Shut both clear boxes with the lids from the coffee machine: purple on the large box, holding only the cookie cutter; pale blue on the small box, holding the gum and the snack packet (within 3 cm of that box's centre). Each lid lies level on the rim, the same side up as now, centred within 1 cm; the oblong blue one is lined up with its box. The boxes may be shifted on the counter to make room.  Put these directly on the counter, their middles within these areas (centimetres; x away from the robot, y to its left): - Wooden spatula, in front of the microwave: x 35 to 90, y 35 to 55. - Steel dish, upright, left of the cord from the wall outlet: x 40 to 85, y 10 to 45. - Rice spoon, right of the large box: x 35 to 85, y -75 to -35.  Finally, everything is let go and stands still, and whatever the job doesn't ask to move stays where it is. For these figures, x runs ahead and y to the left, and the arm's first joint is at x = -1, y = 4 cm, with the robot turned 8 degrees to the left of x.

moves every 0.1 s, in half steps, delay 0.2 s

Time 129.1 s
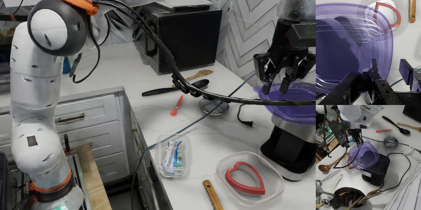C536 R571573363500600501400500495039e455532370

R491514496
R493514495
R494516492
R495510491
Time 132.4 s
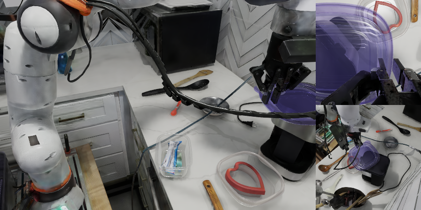C536 R570577363501600502400501497019e450529369

R419462475499494503490
R403472474502494504490
R395482476505492504490
R391486478505492504490
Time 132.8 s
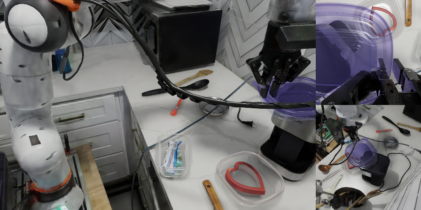C536 R563571359502600499400502495019e444527366

R391490478505492502490
R394490479504492500490
R395494480504492500490
R398494481504492498490
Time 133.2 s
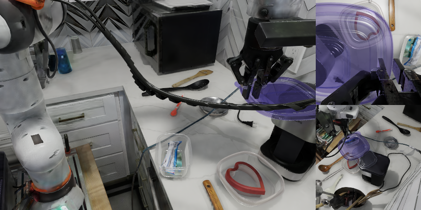C536 R549569353500600499400500492019e432522358

R400502478504490498490
R403506474504490498490
R407516470504488498490
R410524466503486496490
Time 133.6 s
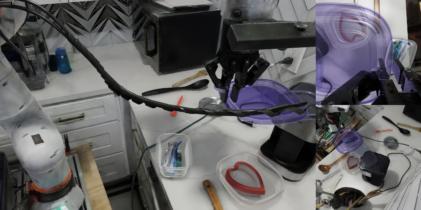C536 R536569349499600499401499487019e418521349

R422540464503482496490
R435552462501478497490
R455566462501478497490
R473576466501478497490
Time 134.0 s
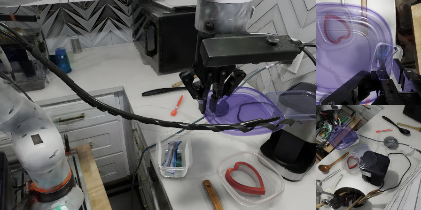C536 R524574344498600500402498481019e408522341

R497582472501480497490
R511584474501480497490
R526582477501484497490
R535578480499488498490
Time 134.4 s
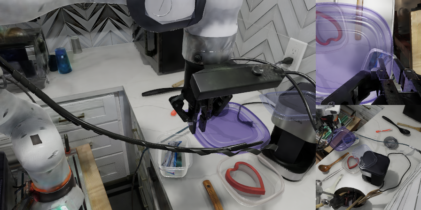C536 R522587341499600500404499472019e403524337

R545574483499492498490
R553572486497494499490
R561570486498494501490
R563570487
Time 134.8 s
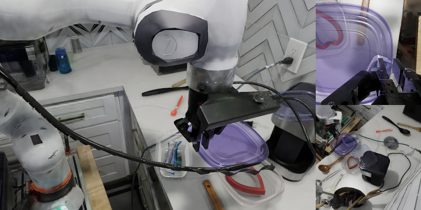C536 R527601341500600500406500467019e407523339

R567568490501496502490
R570568491
R570564491501496502490
R564556489
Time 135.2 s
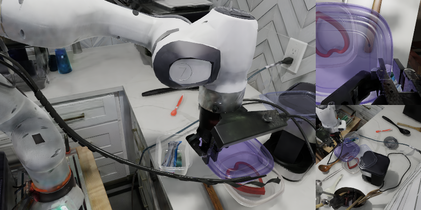C536 R533611341500600499406500465019e415522343

R559542487
R555528485
R551518485499498498490
R548510484
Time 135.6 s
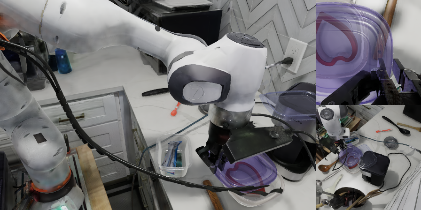C536 R539621342499600500407499464019e424521349

R542506485
R536500483
R535498484
R535498484
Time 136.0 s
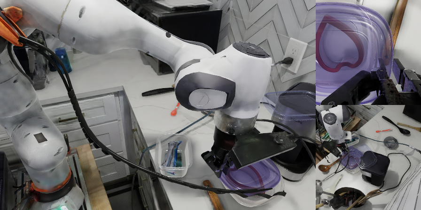C536 R542625343499600499407499463019e428522353

R535498484
R533498485
R532496483500498500490
R528492485
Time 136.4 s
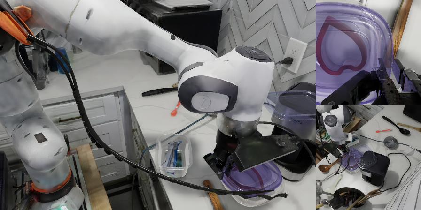C536 R544627343499600499407499463019e431522355

R527488483
R524486485
R522486486
R522486486
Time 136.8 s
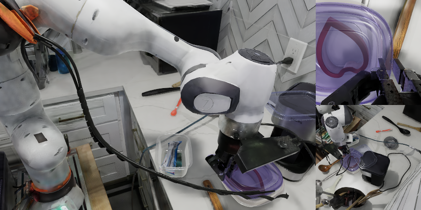C536 R545627342499600499407498462019e432522356

R522486486
R518488486
R511492490
R503496496
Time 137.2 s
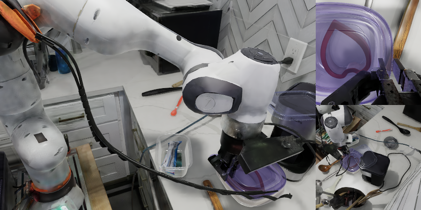C536 R547626341500600499407500462019e433522357

hold
R494500501
R494500501
R496500500
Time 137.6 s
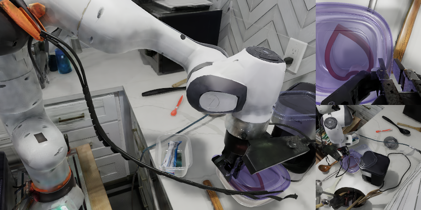C536 R548626340500600499407499462019e435523358

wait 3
R496510502
R496518500
R496526500
R496528500500498500490
R498532501
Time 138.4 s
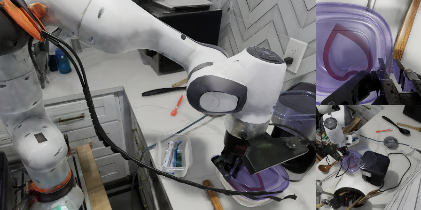C536 R547626341499600499407499462019e435523358

R502532499
R504532498
R505526497
R505524497
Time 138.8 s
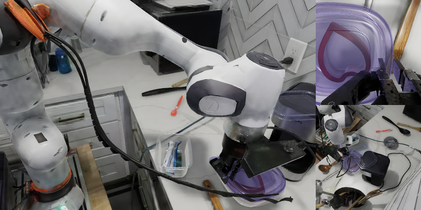C536 R546629341497600499408497462019e436523359

R505522497
R504518498
R504516498
R504514500
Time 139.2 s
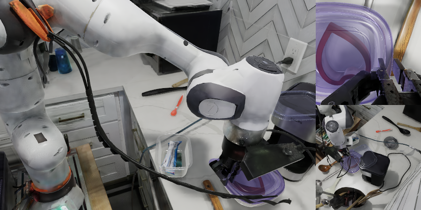C536 R546631341497600499408497462019e437523360

R504512500
R504512500500500496514
R504512500500500496513
R504510498500500496513
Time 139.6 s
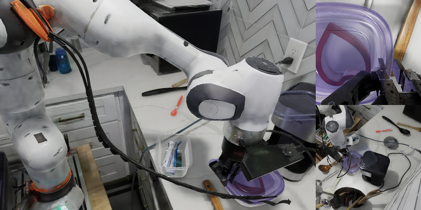C536 R547631341497600499408497462019e437523360

R502508499499500498506
hold
hold
hold
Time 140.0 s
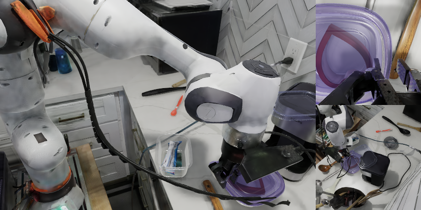C536 R547633341499600499408499462032e437523360

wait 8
R500476500
R500454500
R497430504500502500500
R490412507500506500500
R484400513501510502500
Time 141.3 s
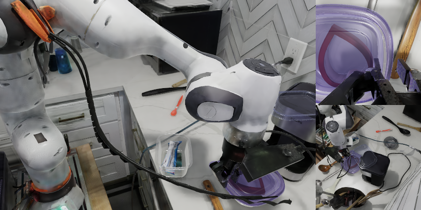C536 R548630341500600499408499461032e436523359

R478394518501514502500
R474394520501514502500
R474396520499516503500
R474398520499516503500
